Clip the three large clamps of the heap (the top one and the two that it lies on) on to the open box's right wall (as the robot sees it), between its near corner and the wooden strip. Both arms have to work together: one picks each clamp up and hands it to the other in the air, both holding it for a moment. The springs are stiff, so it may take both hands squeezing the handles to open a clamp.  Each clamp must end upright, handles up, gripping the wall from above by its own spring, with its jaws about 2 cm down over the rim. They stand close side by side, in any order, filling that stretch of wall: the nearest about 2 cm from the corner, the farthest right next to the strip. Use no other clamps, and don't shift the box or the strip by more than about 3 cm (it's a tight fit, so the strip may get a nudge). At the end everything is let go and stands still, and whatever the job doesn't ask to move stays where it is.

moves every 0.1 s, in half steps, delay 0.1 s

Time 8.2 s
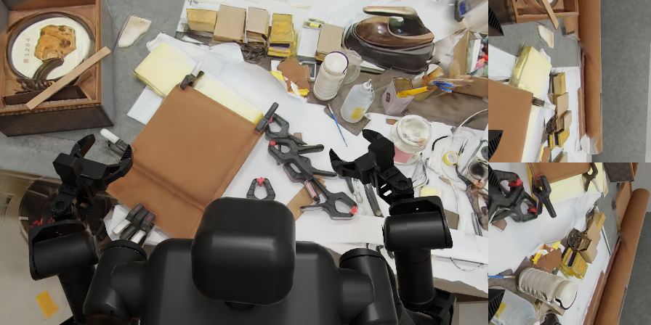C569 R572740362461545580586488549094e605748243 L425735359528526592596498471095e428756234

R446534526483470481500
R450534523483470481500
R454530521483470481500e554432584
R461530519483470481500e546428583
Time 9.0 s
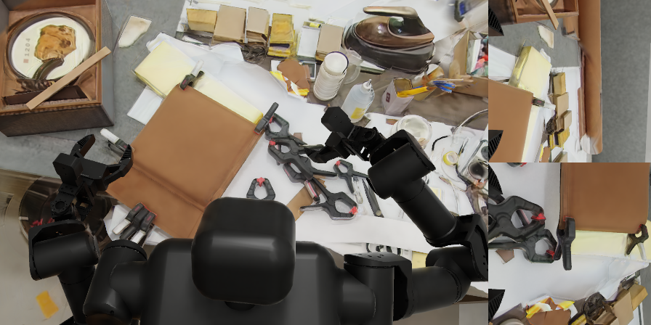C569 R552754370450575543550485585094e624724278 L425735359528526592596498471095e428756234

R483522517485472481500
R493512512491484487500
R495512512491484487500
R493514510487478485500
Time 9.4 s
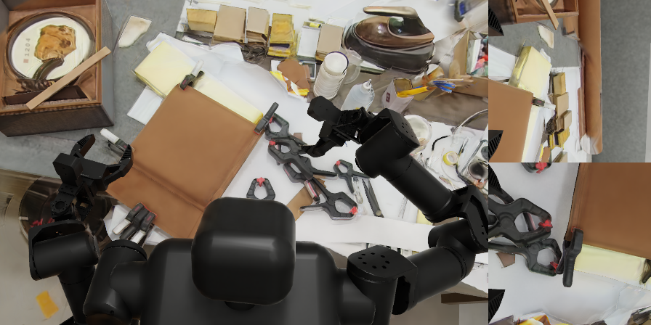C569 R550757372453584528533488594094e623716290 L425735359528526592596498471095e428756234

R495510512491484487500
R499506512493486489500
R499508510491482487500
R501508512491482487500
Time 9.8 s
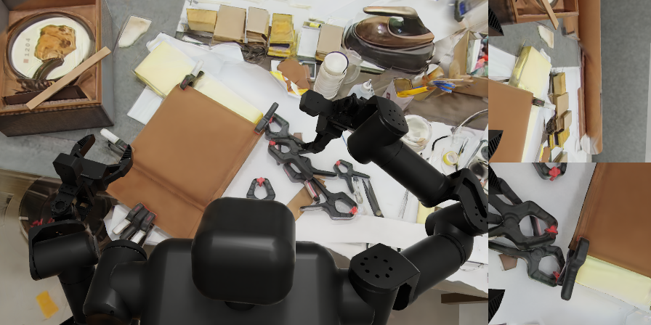C569 R549759374458589515520493598094e620712298 L425735359528526592596498471095e428756234

R503506512491482487500
R505504512489482487500
R503504512491484489500
R503502508496492494500
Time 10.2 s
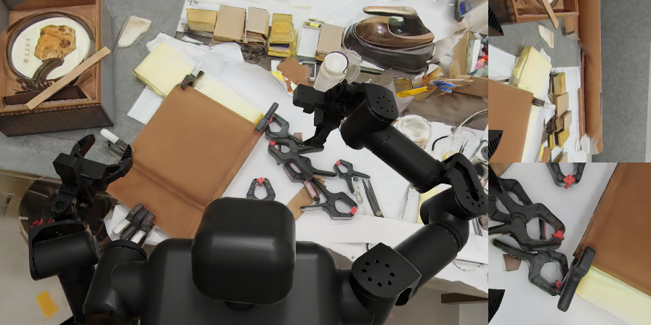C569 R549760376464593503506499600094e617708305 L425735359528526592596498471095e428756234

R504500504
hold
hold
hold
R490518501500502500460
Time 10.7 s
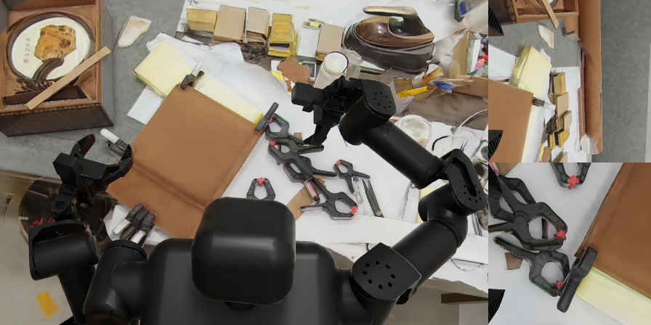C569 R549760376466594501504500600094e616708306 L425735359528526592596498471095e428756234

R478534502500502500460
R466548500498502500460
R466550502498504500462 Le475484480
R466552502500502500478 Le468480476
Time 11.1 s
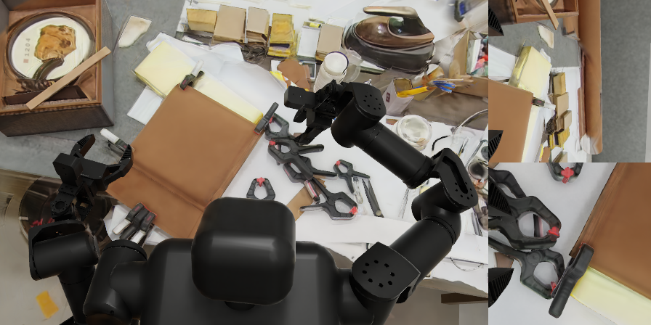C569 R545767377466594502505500600053e613711308 L425734359528526592596498471095e427756234

R468554502500502500488 L494506498
R472552500
R478548498
R486542499 Le467476478
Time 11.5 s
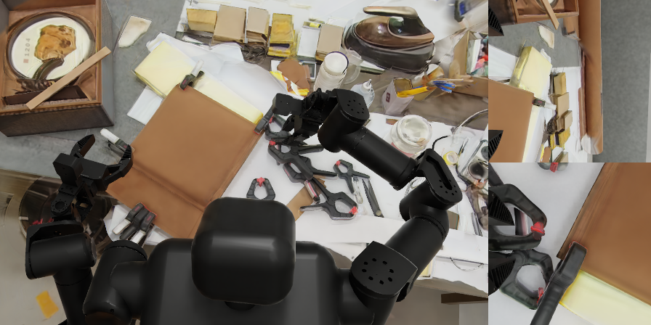C569 R539777378466594503506499600037e608716310 L424735359528527592596498471095e424754231

R486540499 Le462472473
R492526499 L496506498
R494514498
R498506500500500500463
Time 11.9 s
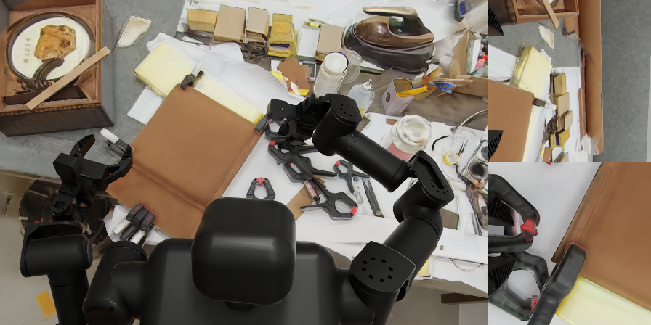C569 R536783378466594502507500600037e606719310 L424735359528527592596498471095e421751229

R498504500500500500463 Le481484487
R500502500500500500473 Le483486489
R500502498498500500479
R500502498500500500479
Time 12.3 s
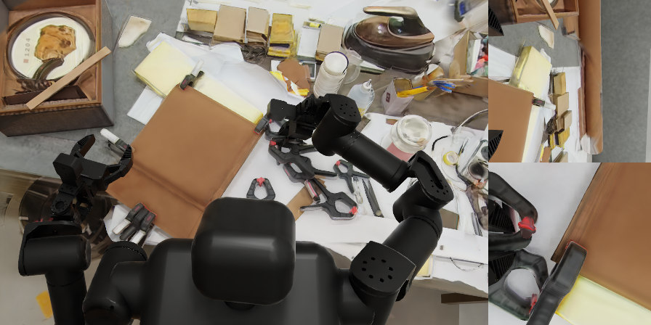C569 R536783378466594503506500600022e606719310 L424735359528527592596498471095e419750228

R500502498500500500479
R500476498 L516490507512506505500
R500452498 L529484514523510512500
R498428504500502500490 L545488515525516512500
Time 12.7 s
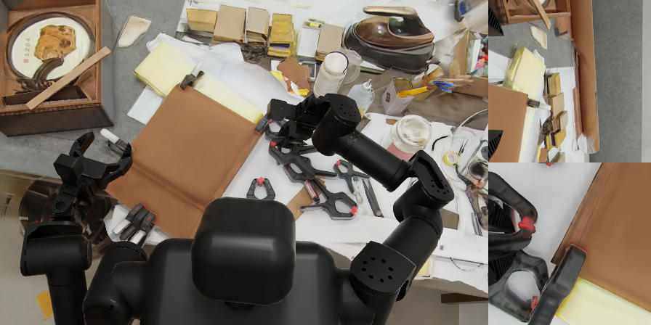C569 R536781377466594502506501600022e606718310 L425732360529521593595504470095e419749226

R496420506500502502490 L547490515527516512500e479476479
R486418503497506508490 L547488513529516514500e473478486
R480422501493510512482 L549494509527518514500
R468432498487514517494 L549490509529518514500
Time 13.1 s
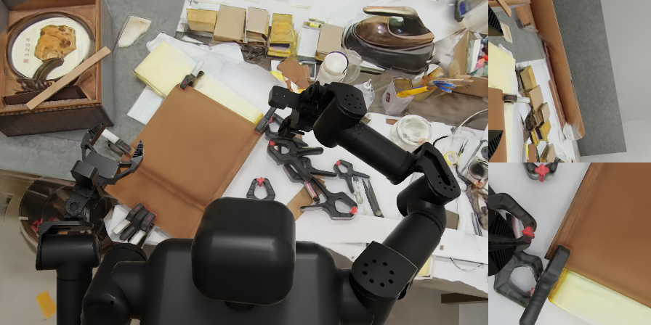C569 R535767377463593500510504599003e606713313 L434728363538505592590522462095e417746223

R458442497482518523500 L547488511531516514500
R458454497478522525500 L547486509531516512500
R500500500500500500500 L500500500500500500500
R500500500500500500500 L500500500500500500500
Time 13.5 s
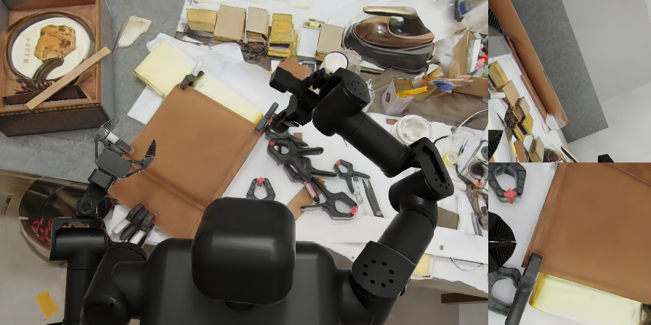C569 R528757376452587495519516597000e603713315 L442726365547492588584537459095e417748227

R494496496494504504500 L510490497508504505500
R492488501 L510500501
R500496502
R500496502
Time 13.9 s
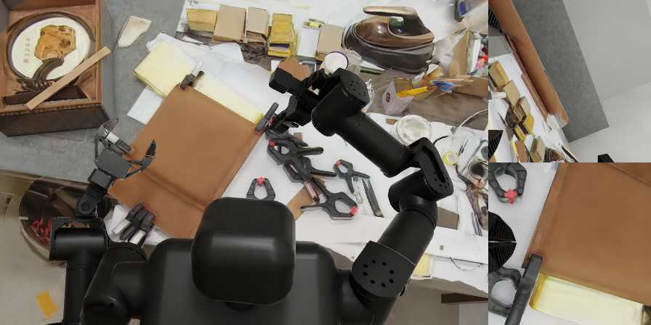C569 R528758375451587493520518596000e603713315 L442726365548492588583538459095e416748227

R500496502
R522508502506498494540
R542520503513494489540
R550528501513494487540
R542526499511494489531
R534522500509496489519
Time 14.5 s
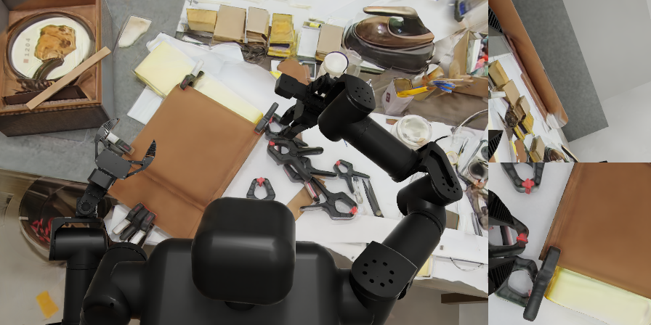C569 R535761376457590499517510598041e607713312 L442726365548491587583538459095e416748227

R524516500507496492510
R518512499504496494500
R520510501504498494500
R516510499504498494500
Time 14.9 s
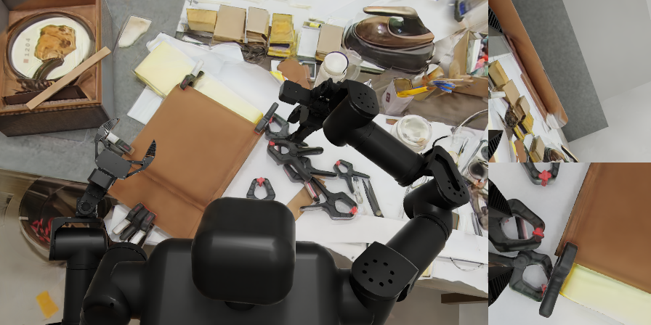C569 R540764376462592502515504599055e610712310 L442726365548491587583538459095e416748227

R514508499
R512508499502498496500
R512508501504498496500
R510508501
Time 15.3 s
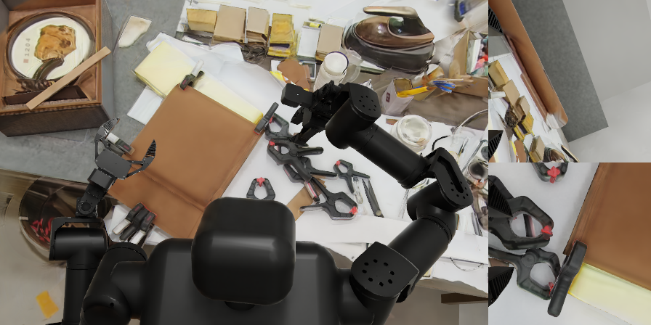C569 R543765376464593503514502599055e612712309 L442726365548491587583538459095e416748227

R512508501502498496500
R508504501
hold
hold
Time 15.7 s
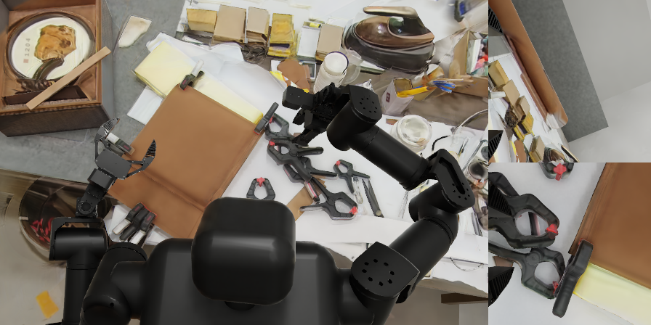C569 R545766376466594504513500599055e613712308 L442726365548491587583538459095e416748227

hold
hold
R490516501500500500480
R478532500500498500480
R470546498500498500485
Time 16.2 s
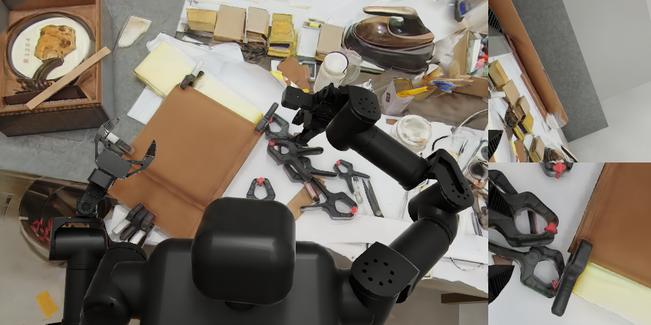C569 R544768377466594505513500599046e612713308 L442726365548491587583538459095e416748227

R470550498500498500494
R474550498 Le486490497
R480548501 Le484490497
R486542501
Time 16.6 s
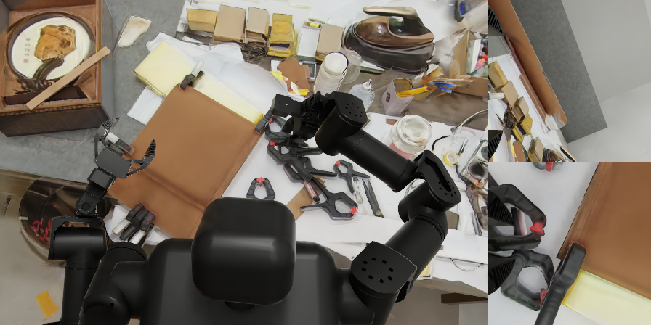C569 R538777377466594505512499599036e608717309 L442725365548491587583538459095e415747227

R488536499
R492524499
R494514500
R498506500500500500464
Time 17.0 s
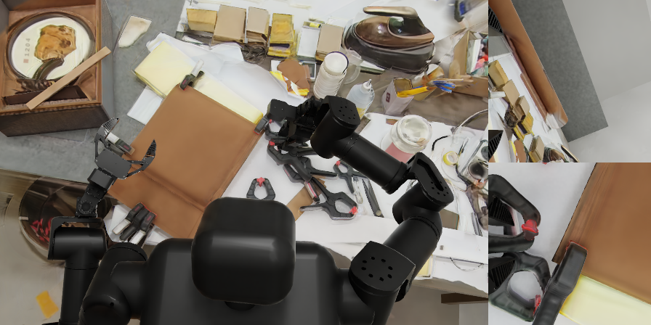C569 R536783377466594504512500599036e606720309 L442726365548491587583538459095e415747226

R498504500500500500464
R498502500500500500474
R498504498500500500479
R498504498500500500478
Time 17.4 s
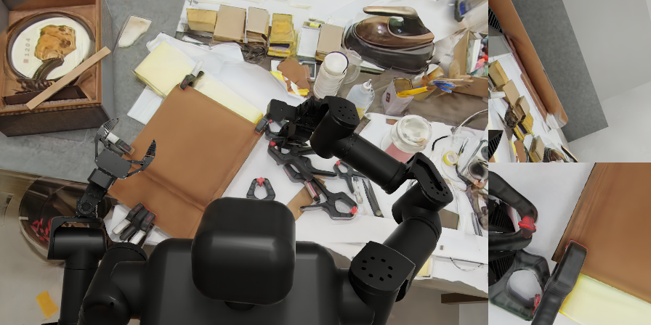C569 R536783377466594505512499599022e606720309 L442726365548491587583538459095e414747226

R498502498498500500478
R498502498
hold
R498476498
R498452498
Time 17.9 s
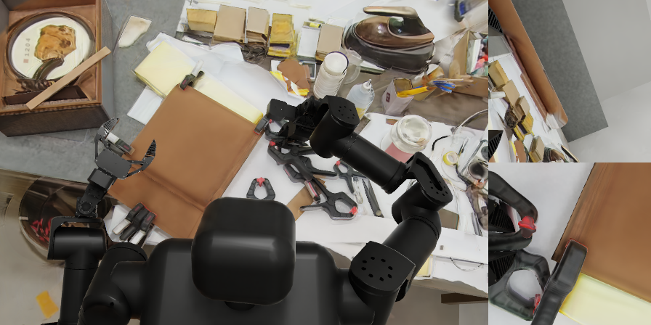C569 R536783377466594504512500599022e606720310 L442726365548491587583538459095e414747226

R498428504502500502490
R499420508502502504490
R492420505497506508490
R486420505493510510490
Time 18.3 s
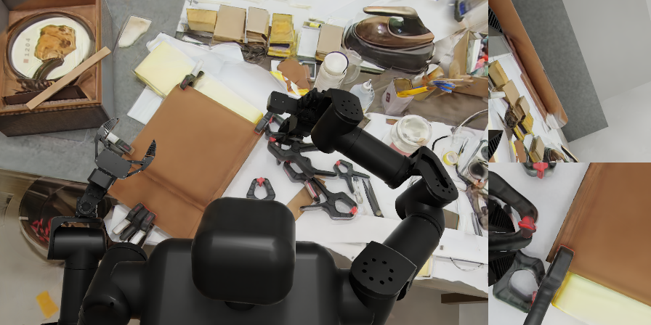C569 R535771376465593502513502599022e606716312 L442726365548491587583538459095e414746226

R472428502487514517490 Le490494499
R460436501484518523490 Le490494499
R460450501480522525490 L516496501512504507500
R458458501478522527490 L530488504523510512500
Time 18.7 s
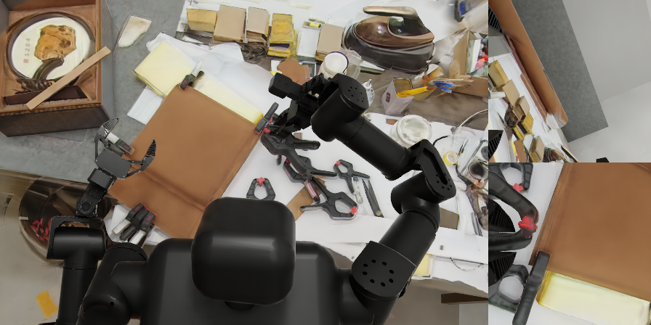C569 R529759375453588497522515596022e603714315 L443725365548490587582540459095e413746227

R460460503478522527490 L540486505527514512500
R460458503480522527490 L544486505529514514500
R460458505480524527490 L546488503531516514500
R459458507478524527490 L544490503531516514500
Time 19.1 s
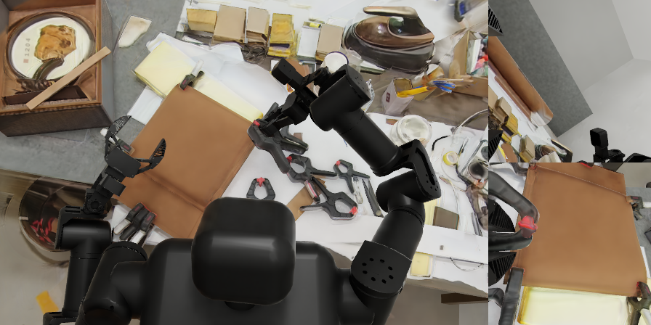C569 R520751374437577492532535588022e597718317 L451723365558479579573556461095e413750234

R461456507478522527490 L542492503531514514500
R463452509478522527490 L542490501531514514500
R469444516478526527490 L542492499531516514500
R467442520476526528490 L542492499531516514500
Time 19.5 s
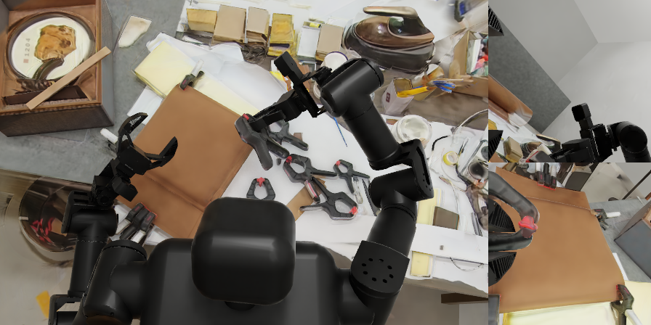C569 R511745374424564490536554576022e594718319 L461721364569470566562571468095e413753245

R467444520476526530490 L540496499531514514500
R469450520478524529490 L540496497533514514500
R473454518476524526490 L538498497531514514500
R471454518476522526490 L538498497531516514500
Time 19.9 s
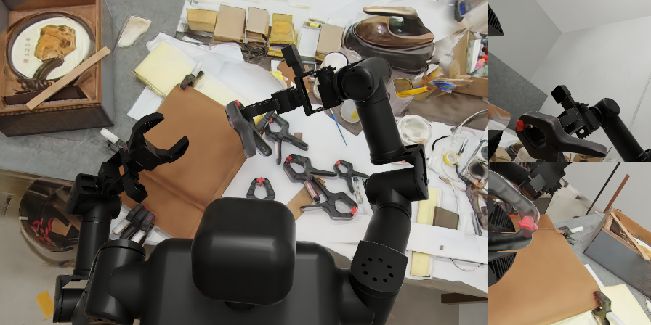C569 R504735376412547495535572559022e592719319 L470721363579465550550584479095e413756258

R471454520478522529490e505518488 L536500495531516514500
R471456520478524527490e517516483 L536500495531514514500
R467482512481518517490 L530500496527512510500
R458496499487510513490 L522500498522510508500
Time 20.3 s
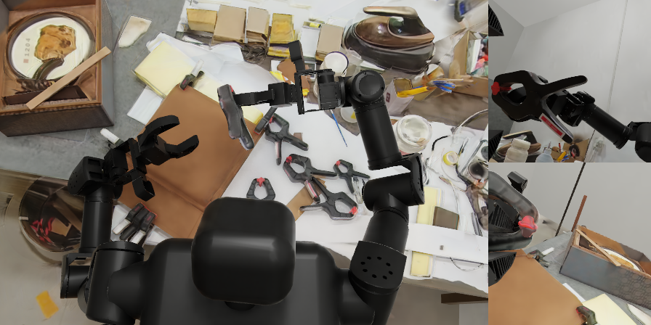C569 R497726380405530504529586541022e591723317 L478723361588465533539592494095e415756271

R458496497491508509490 L514500499516508505500
R474492498495504508490e502508494 L508496499510504503500
R480496497e504500498 L502496500
R486502499 L498496500
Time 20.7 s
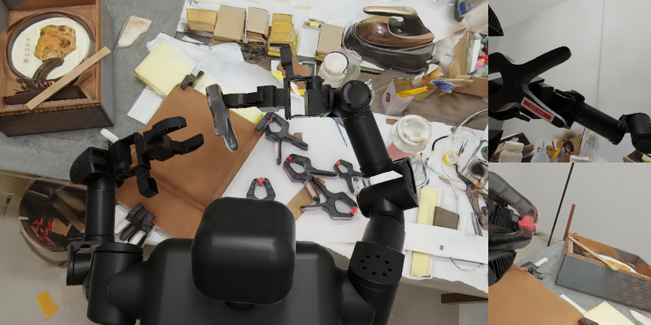C569 R490726379403524506525590535022e589727315 L482723361590466526535594500095e417756278

R484500499 L496496500
R486500499 L496496500e482492499
R488500499500502500490 L496496500e480490499
R488500499
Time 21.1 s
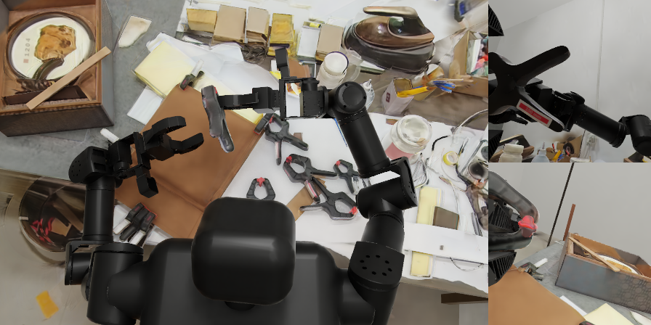C569 R487727379403524506525590535022e589728315 L481723361590465526536593501095e416755278

R488498499
R490498499
R494498502
R498496502
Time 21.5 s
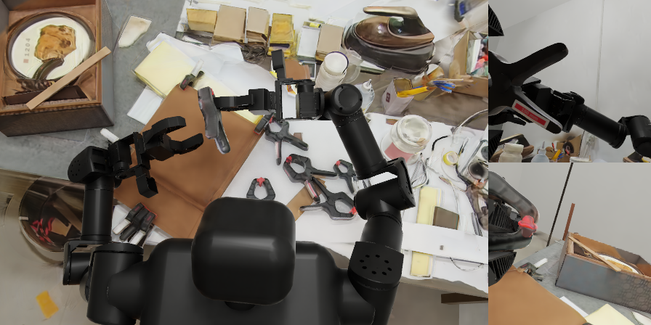C569 R485727378403524507525591535022e588729315 L481723361590465526536593501095e415755278

R500496504 Le486494499
R502496504 Le488494499
R502496504
R502494502
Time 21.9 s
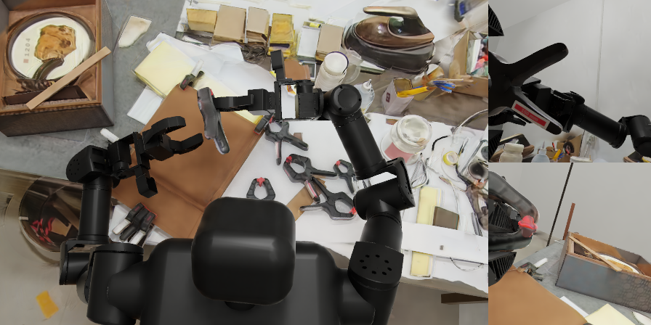C569 R484727378403524507525590535022e588729315 L481723361590466526535594501095e413754277

R502496502
R500496502
hold
hold
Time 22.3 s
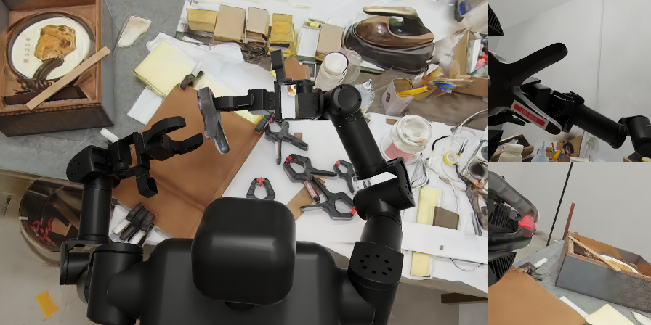C569 R484727378403524507525590535022e588729315 L481723361590465526536593501095e414754278

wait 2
L524494502502502504500
L548488503503502508500
L564480502505504510500
L568478501505504510500
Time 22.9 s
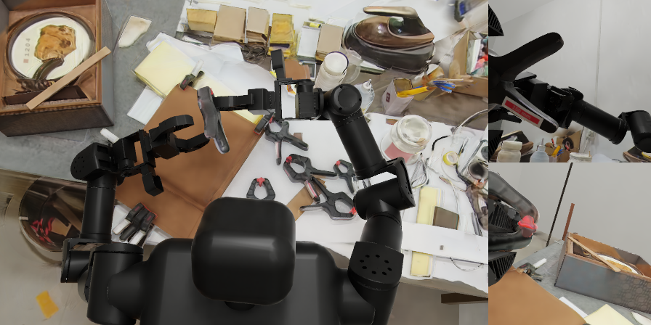C569 R484727378403524507525590535022e588729315 L487722361592469525532595501095e415755278

L553482484504504506500
L536486466502502504500
L516496473
L505498484
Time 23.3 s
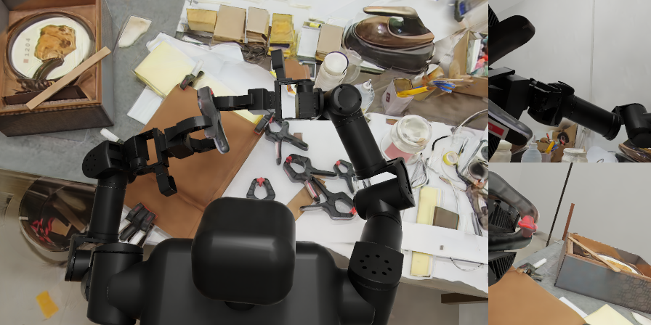C569 R484727378403524507525590535022e588729315 L497719358594473523527596503095e417756278

R502502502498502500490 L501500490502502500461
L503500490502502500461
R502504502494504500490 L501502490502502500463
R502506500490504499490 L499502488500502500463
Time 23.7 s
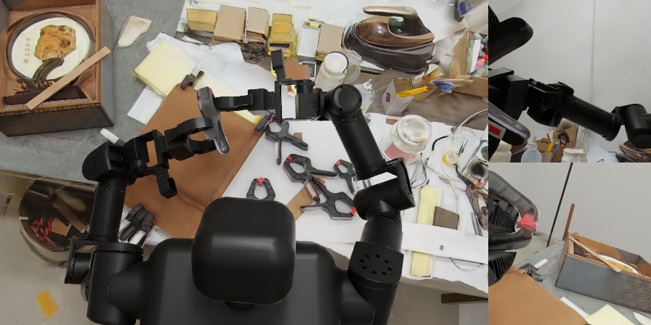C569 R485727378403524507525591534022e588729315 L496719358593473524527596503093e417756277

R502506498488504499490 L497502486500502500464
R500508498486504497490 L495502484502502500466
R502508498484504497490 L495502484502502500468
R502508496484504497490 L497502484502502500471
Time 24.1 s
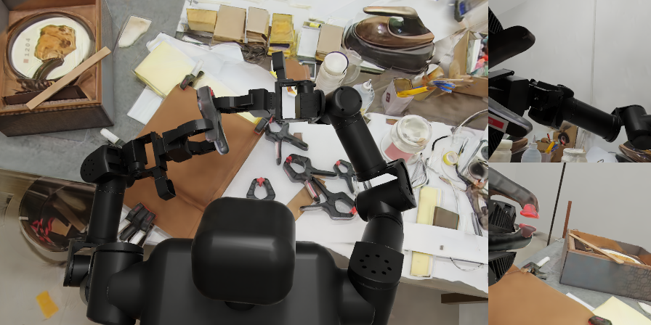C569 R485728377404526507527593525022e589729314 L495720356593473524527596502084e416756275

R502508498484504497490 L497500484502502500474
R502508496484504497490 L497500484502504500477
R502508496486504497490 L497500488502504500481
R500506498490504497490 L498502494502502500484
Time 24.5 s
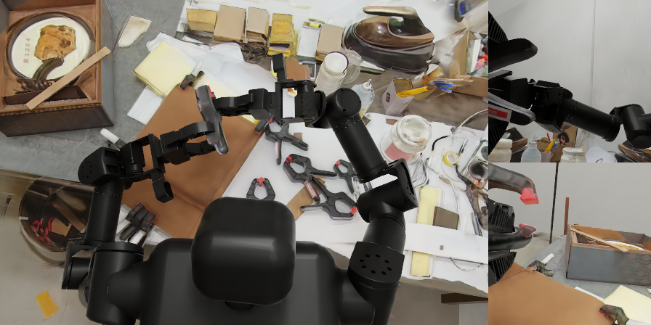C569 R486729377405529507530594514022e590729314 L494720355593473524527596502072e415756274

R500504498494502498490 L500500496502502500486
L502500494502502500488
R502502498498500500515 L502500494502502500490
R502500498500500500515 L502500494500502500490
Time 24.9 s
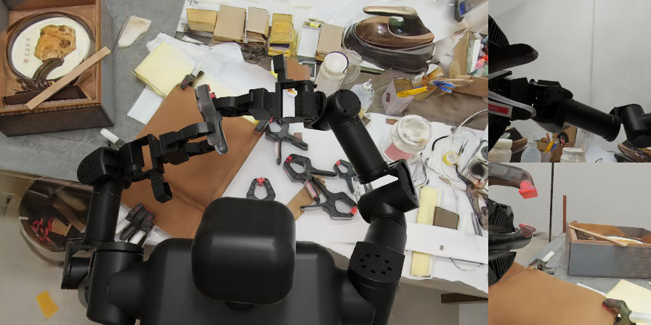C569 R486730377405531507531594511022e591730313 L493720355593473524527596503066e415756274

R524494496500500500513 L480502501500502500490
R547488491500498500506 L453504509498498496490
R563486492 L442496530491490489490
R563484490 L445484542485486483490
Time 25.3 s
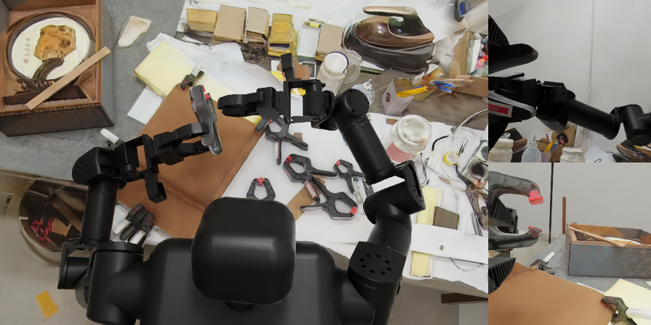C569 R492728376405530508530595510035e594728312 L488720356593471524529596502066e413755274

R567492487505494492500 L451478549481484481490
R565500482511490489500 L450476551481482481490
R559514482517486483500 L453478549481482481490
R552528478520482477500 L451476547481482479490
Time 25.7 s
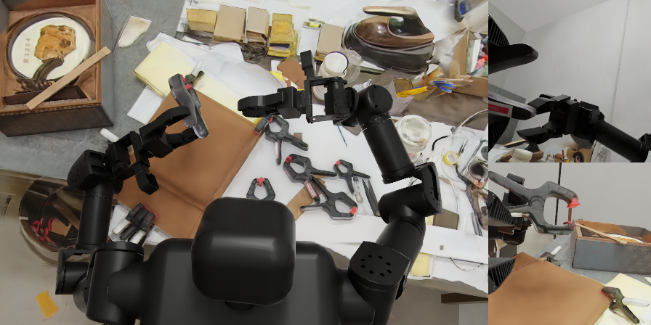C569 R504726374406533505534593515036e601724311 L479717364586464537541591494066e412755271

R548530479522480477500 L451478547481484479490
R548532479522478477500 L451480547481484479490
R547530481522478477500 L451482547481482479490
R545526481522480477500e518462507 L449482545481482479490
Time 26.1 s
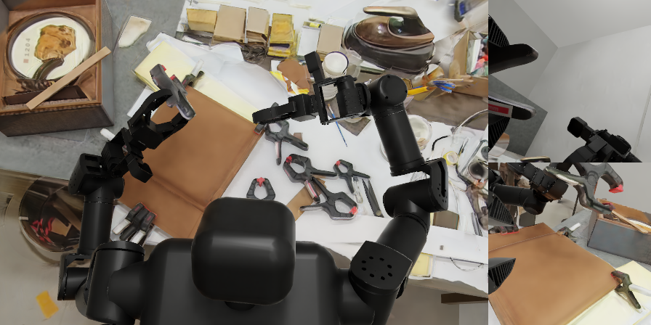C569 R515733370413550498546581537036e603718313 L468712376573457554557581487066e414756268

R547528483522480477500e542442497 L447482542481482479490
R553530482524478474500 L445482542483482479490
R550530479522476473500 L445484542483484479490
R550532477522478475500 L443486542481484479490
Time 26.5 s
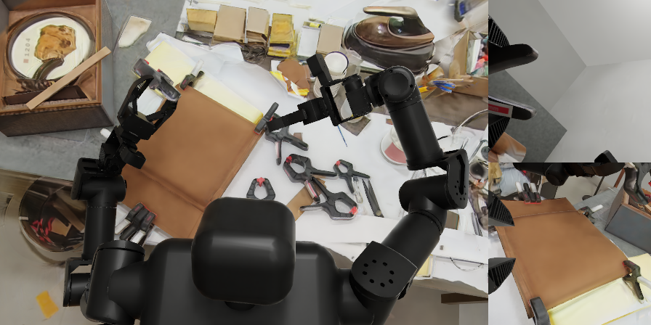C569 R525739368423563496551566556036e609709312 L457709385558456568570569485066e417758265

R552532480522478475500 L443488542481482479490
R552532480520478475500e534470478 L443488540481482479490
R551530482520478475500 L443490538482482477490
R555532484522478473500 L441488538484482477490
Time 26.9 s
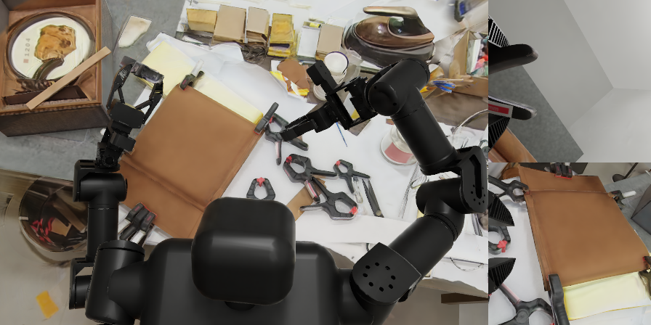C569 R534743365433574496551550570036e614703309 L447708394544459580581557485066e419759265

R551532484522478475500 L441490538483482479490e497498510
R551532485520478475500e532460468 L439488538483482479490e491496513
R555532488520478475500e530460468 L443492536481482479490
R557528488520480473500 L441492536482482477490
